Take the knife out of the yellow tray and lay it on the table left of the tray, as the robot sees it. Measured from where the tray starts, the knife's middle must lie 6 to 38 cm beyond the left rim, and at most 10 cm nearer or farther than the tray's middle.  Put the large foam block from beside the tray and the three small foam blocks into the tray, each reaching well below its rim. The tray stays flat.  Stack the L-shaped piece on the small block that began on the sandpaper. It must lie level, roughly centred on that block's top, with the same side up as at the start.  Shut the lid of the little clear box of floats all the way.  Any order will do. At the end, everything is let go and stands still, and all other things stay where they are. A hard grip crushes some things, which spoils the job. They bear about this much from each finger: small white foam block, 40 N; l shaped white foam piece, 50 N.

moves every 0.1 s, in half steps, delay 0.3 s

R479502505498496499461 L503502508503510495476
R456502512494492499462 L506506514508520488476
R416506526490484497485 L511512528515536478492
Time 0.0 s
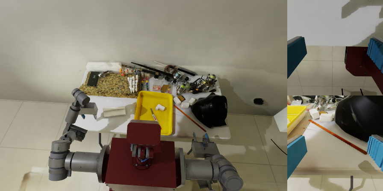C557 R601777356503536593600502496074e591742221 L411778385502600499600498496074e392748346

R385510535487478496500 L516516539521552470500e438500467
R374508538484476497500e560582590 L517516542525556468500e440500464
R371508541484476497500e553592620 L516516544527556469500
R373508540486476493500 L518516545529554468500
R371508539486476497500 L518514545531554469500
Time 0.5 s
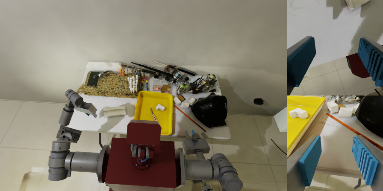C557 R580779362492546589600501509038e593751231 L414780392522597508590483461052e383749342

R377524537485476499500e477554633 L516514544535552470500
R384542536484476497500e490536629 L518514545537550469500
R425540525489484495500 L517514542539548470500
R457532515494490499500 L516514539539546470500
R483518507e531502537 L512508530528532478500
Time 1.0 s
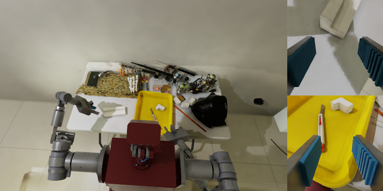C557 R543786373473561575594500534037e595770264 L419786405559579513543482412051e376748337

R497504501e541502534 L507502521518518486500
L505502509510508494500
hold
hold
hold
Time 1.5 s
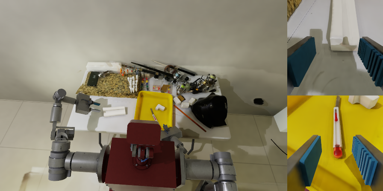C557 R537790375470563572593500538037e597772276 L422788411576564512516499401051e376745340

hold
hold
hold
R497512514495498497500 L513508502
R496524527491496496500 L527516500500502500500
R492538530495496497500e522498551 L541528502
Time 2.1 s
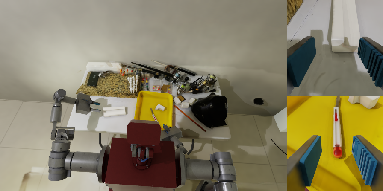C557 R537790375470563572593500538037e597772277 L422788412576564512516500401051e377746340

R489552530e526496537 L548538506
R494540522 L538530505
R494524513 L523520503
R496514507500500500463 L513510502500502500460
R499502502500500500463 L504502500500502500460
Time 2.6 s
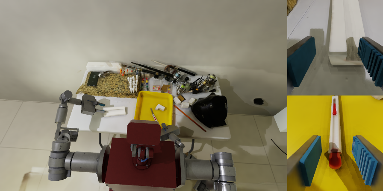C557 R536800381470567568592500540037e600772285 L431793413576564512516500401051e381749340

R500500500500500500483e510498512 L502498501500500500473
R500502500500500500483e510498512 L500500500500500500482
R502500501500500500483 L501500498500500500484
L500500500500500500484
L500502500500500500484
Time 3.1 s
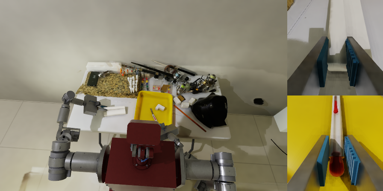C557 R534802382470566568592500540018e601772287 L433795414576564512516500401017e383749341

hold
R500478500
R500456500
R503424504502494501490
R506400505504488504490
R517418515513464515490
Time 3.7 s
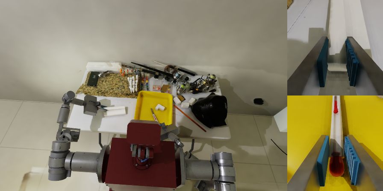C557 R535799382470567568592500540018e603771289 L433796413576564512516500401017e383749341

R528440525522442522490e689434528
R540460533524440523490e733366548
R547474536523438520490
R561482566523446507490e642198664 L504480497
R604488600529460492490e570282617 L509462495
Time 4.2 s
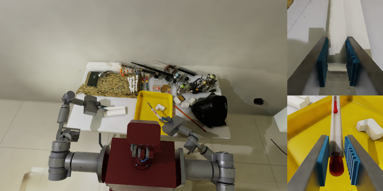C557 R537779385440553560573504569018e624761299 L433796413576564512516500401017e383749341

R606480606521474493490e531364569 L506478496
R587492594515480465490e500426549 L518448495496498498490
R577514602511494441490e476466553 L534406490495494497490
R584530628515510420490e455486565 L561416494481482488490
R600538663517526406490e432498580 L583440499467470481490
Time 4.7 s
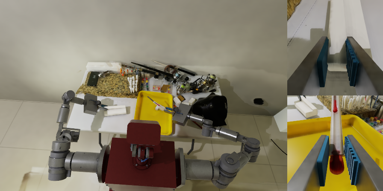C557 R546772403422540548547489587018e648724322 L436788411576564511516497401017e384750341

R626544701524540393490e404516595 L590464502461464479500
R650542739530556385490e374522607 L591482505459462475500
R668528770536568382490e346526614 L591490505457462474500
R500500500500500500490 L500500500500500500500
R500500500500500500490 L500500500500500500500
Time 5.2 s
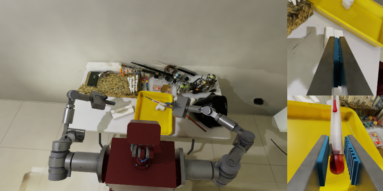C557 R546773412432557546534470589018e643722329 L454772412582556515538469413000e391753341

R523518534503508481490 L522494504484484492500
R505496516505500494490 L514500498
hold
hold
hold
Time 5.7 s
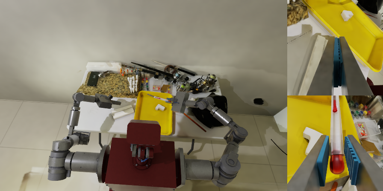C557 R550774421444565551530458586018e637723335 L462772412584552518544455422000e397756340

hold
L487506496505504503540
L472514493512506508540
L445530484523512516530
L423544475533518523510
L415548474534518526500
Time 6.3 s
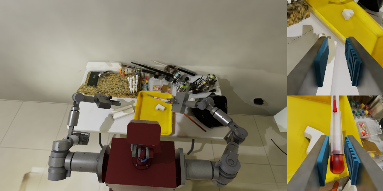C557 R550775421444565551530459586018e637724335 L460773412583553518544458420030e395756338

L415548474534518526500
L440534482525512517500
L463522489515506510500
L483510494506504505500
L496502498
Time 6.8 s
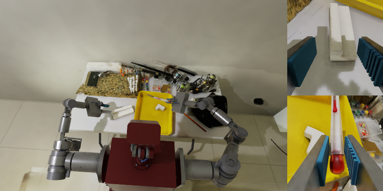C557 R550775421444565551530459586018e637724335 L440784406574563523535493407050e385759329

hold
hold
hold
L515512501500494500500
L530522503500488500500
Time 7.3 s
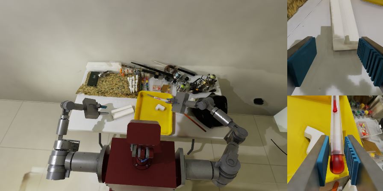C557 R550775421444565551530459586018e637724335 L437786405572564525533499406050e383760326

L544536510500492500500
L554546518500494500500
L542536514
L527522509
L513510506500500500460
L504504502500500500460
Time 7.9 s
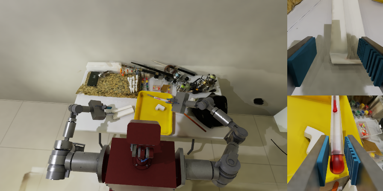C557 R550775421444565551530459586018e637724335 L447793407571564530539499408050e390764324

L502500501502500501474
L500500500502502501482
L500500500500502500484
L500500500500500500484
L500500500500500500484
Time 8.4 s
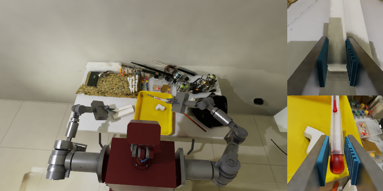C557 R550775421444565551530459586018e637724335 L449796409570564530540500408017e392764324

hold
R512500521502506492490 L498478499
R524498541505512485490 L496458498
R544496573512520470490 L497426496498498499490
R561496602518526460490 L499400493495496497490
R564496610519528456490 L532418502480482486490
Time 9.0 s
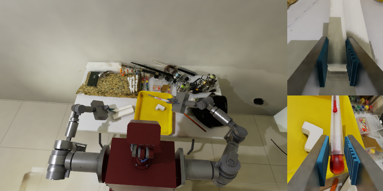C557 R552776423448567553532458585018e635723336 L449793408570565529539499408017e392764325

R562496609518530455490 L566442510468470475490
R543496579513520469490 L585464513461466470490
R524496547509512482490 L590482516458464468490
R513498524504506491490 L590486516458462468490
R500500504 L590488517458462468490
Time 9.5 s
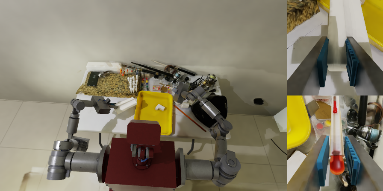C557 R568776450489569572531434568018e619725346 L458774409574560530553476419017e398762332

Re487524494 L590488522458462468490
Re484530492 L590488525456462467490
L591490529456462467490e561494494
L586492533458462468490e549490495
R503504499 L583494539460462469490
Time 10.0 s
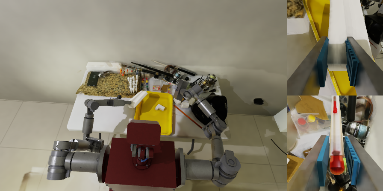C557 R571774455496567574530430564018e612727347 L485769415579549537561428467017e423762331

Re487520496 L584494542458462468490
Re485522495 L581494544456462467490e529482514
L577494547458462468490e500484527
L575496548460464472490
L575496548460464472490
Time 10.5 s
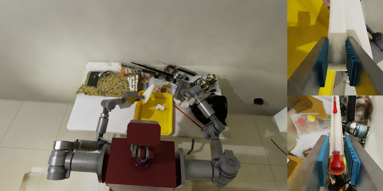C557 R571773455496566575530429564018e611729347 L506769424578543546540410518017e439758331

L554494535472476480490e498474537
L534494521486486488490e495480529
L514500512492492494490
Re492508498 L504500502
Re492508498
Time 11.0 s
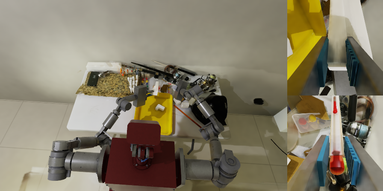C557 R571774455496567575530430564018e610731346 L524768437572542555504418557017e440753339

hold
hold
hold
hold
hold
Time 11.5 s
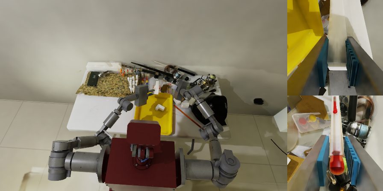C557 R571774455496567575530430564018e610732346 L525768437572542555504418558017e440752340

hold
hold
R499514502 L512510508
R497526501502502501490 L521522517
R498538499 L527528522502500501490
R499546502501502503490 L531532524e491470536
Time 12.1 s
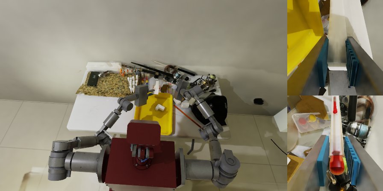C557 R571774455497567574530430564018e609732346 L525768437572542555504418558017e440751340

R497542501 L517528511e482484527
R497534501501502503490 L501522498
R492520507 L496522494
R487510513 L495520491
R480508519 L496510496e475504510
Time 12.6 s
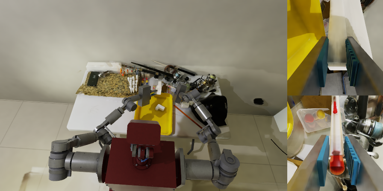C557 R571784455497566575532430563018e607736344 L531776441572542555504418557017e439746346

R475512523 L498504499e473496518
R475510523 L498504499
R479508521
R490492515500492496490
R504476511500484491490 Le485494513
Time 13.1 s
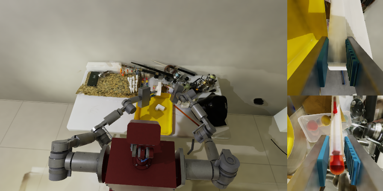C557 R567790459497567575533430563018e600735346 L530777440572541556504417556017e435747347

R512470508500484491490 Le480492517
R513468506500482491490
R512470504503480490490
R513470500503478490490
R513474497501478489490
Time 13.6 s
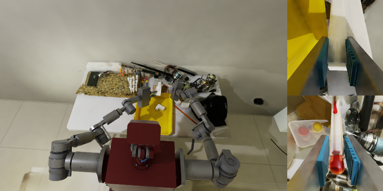C557 R566786463493567574520428567018e599732348 L530778440572541556504417556017e433747349

R513476495501478489490 Le484490514
R509482491502484492490 Le483490516
R505488489502492496490
R503496495
hold
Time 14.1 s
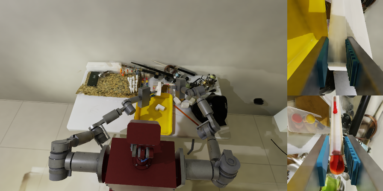C557 R569778462484566573498426567018e606731348 L530778440572541556503417556017e431746350

hold
hold
hold
hold
hold
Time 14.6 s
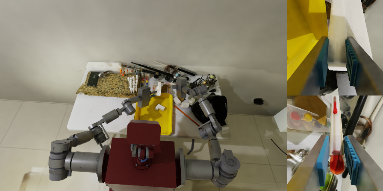C557 R569776462483566574496425566018e608730347 L530778440572541556504417556017e431745351

R491496505488516510490 L506482505
R483494512478532522490 L510466512
R478486509491524518490 L496456489
R476486499505514513490 L482448464
R477494493505508507490 L462458446504504506490
